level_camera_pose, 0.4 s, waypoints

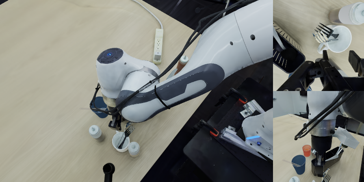R -67 705 204, 2 97 -25, -28 -23 -93, 43. Camera 894, 0 90 44, 100 1 0
R483676301502597475472477407043

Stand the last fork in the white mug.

R519664328478594475441467426026
